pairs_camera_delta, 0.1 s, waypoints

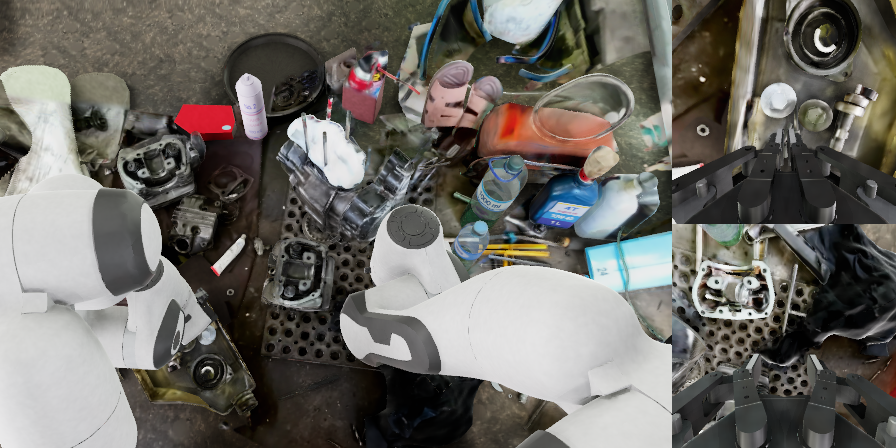R 95 134 1007, -1 40 92, 12 91 -40, 48. L -309 204 1143, -2 40 92, -71 64 -30, 5. Camera 1182, 2 -40 -92

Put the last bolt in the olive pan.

R: position x=+0 y=+0 z=+0 rotation rx=+0.0 ry=-0.1 rz=+0.0 grip=-1 | L: position x=+2 y=-1 z=-2 rotation rx=+0.3 ry=-0.1 rz=-0.1 grip=+19
